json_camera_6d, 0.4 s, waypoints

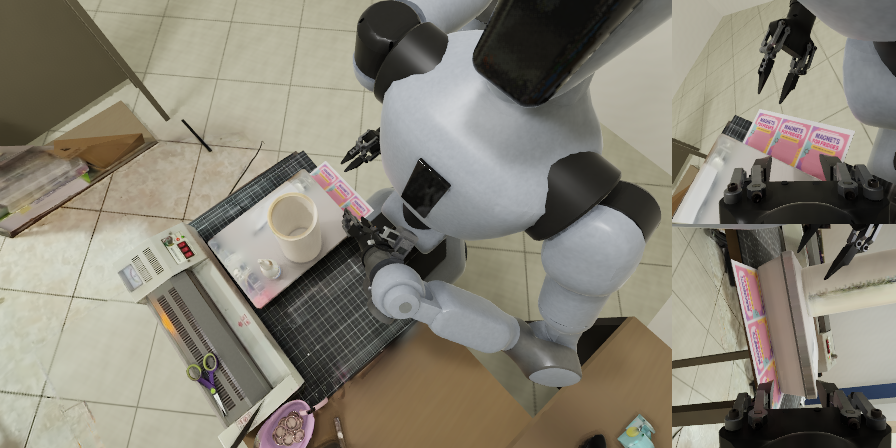R 28 -164 947, -78 63 -1, -24 -31 -92, 46. L 47 -23 860, -21 -49 84, 81 39 44, 52. Camera 904, 0 -30 -96
{"right": {"position": [0.028, -0.164, 0.947], "rotation": [0.581, 0.714, -0.390, -0.237, -0.311, -0.921], "gripper": 0.046}, "left": {"position": [0.047, -0.023, 0.860], "rotation": [0.547, -0.776, -0.315, 0.809, 0.394, 0.436], "gripper": 0.052}}

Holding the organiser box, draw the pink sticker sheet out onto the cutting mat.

{"right": {"position": [0.050, -0.153, 0.983], "rotation": [0.604, 0.761, -0.235, -0.136, -0.192, -0.972], "gripper": 0.045}, "left": {"position": [0.025, -0.054, 0.865], "rotation": [0.653, -0.705, -0.276, 0.752, 0.561, 0.346], "gripper": 0.051}}
